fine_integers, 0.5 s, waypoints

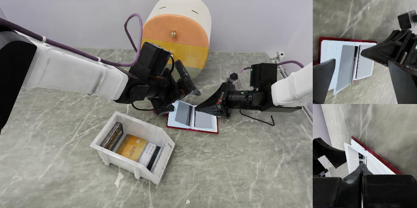R 402 -169 23, 44 78 -46, -9 -46 -88, 0. L 398 -113 60, 54 -61 -58, 3 -68 73, 91. Camera -14 -20 501, 66 -1 -75, 1 -100 3
40178,-16928,2293,-20340,3762,-4098,0,39788,-11319,6039,22490,3209,6474,9113

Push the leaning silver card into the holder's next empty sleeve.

40237,-16946,1808,-20369,3838,-3971,0,39597,-11224,5077,22659,3239,6371,9156
